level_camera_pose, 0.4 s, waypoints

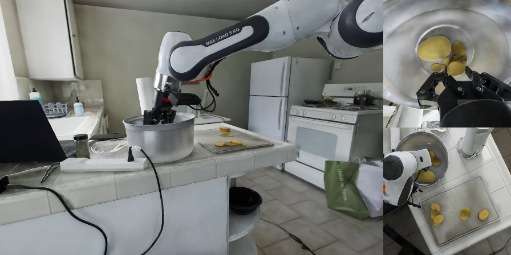R -131 171 685, -27 96 9, -56 -8 -83, 59. Camera 243, -1 21 98, 100 3 0
R467543421473596509444492417059

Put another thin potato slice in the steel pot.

R463546422472595512442494419048
